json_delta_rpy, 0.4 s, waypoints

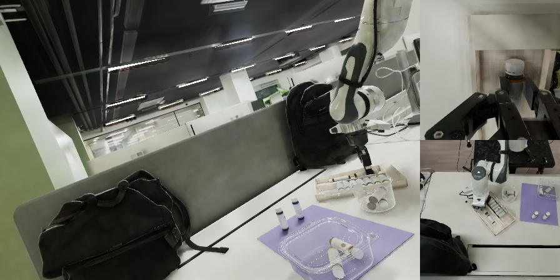R 565 -284 33, -1 1 -100, -59 81 1, 22. Camera 41 584 413, 89 -45 -5, -44 -82 -36

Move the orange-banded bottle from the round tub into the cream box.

{"arm": {"position": {"x": 3.4, "y": -0.8, "z": -1.8}, "rotation": {"roll": -0.4, "pitch": -0.6, "yaw": 0.0}, "grip": 0.39}}
